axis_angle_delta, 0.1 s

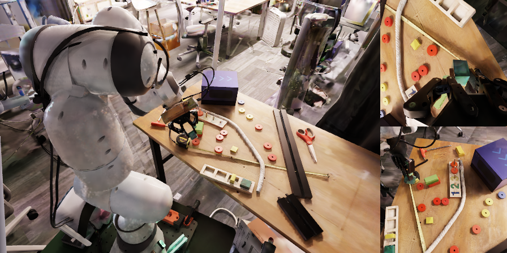R 427 42 97, 9 -45 -89, -68 62 -38, 27. Camera -183 -295 781, 64 36 -68, 48 -88 -1

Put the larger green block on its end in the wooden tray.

position: -4.4 -6.2 1.2; rotation: -0.26 0.61 0.75 23.8; gripper: 0.0
